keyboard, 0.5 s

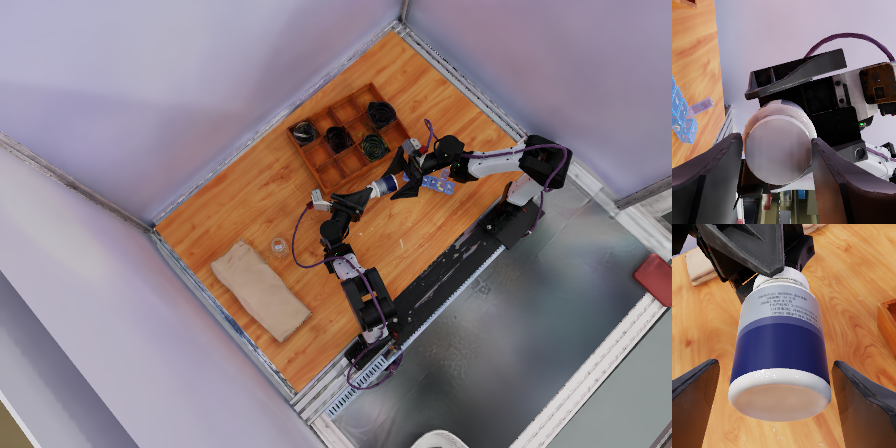R 169 1292 442, -92 0 -39, -37 26 89, 70. L 100 1288 420, 40 3 91, -1 -100 4, 38. Camera 1467, 1 97 24, 100 -1 0

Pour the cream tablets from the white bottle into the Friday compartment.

R> d48 f12 w25 i1 e9 l5 x14 L> a14 r9 w20 k2 e1 j12 x12
